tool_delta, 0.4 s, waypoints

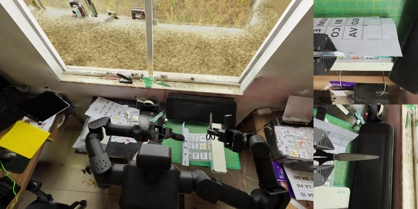R 358 999 389, -22 81 54, 98 18 13, 31. L 189 1126 374, 82 57 -6, 57 -82 -5, 9. Camera 1310, 1 87 50, 100 -1 0

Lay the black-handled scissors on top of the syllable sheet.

R500500500500500500469 L498345456504499500491
